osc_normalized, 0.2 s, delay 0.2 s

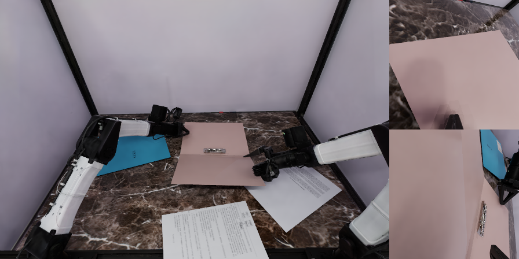R 300 -191 71, 23 82 -52, 66 26 70, 73. L 566 55 15, 41 -75 -52, -50 -66 56, 0. Camera -185 2 657, 77 1 -64, 0 -100 -2

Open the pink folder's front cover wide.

[-0.064, -0.038, -0.046, -0.042, -0.183, -0.038, -0.66, 0.000, 0.000, 0.000, 0.000, 0.000, 0.000, 1.00]
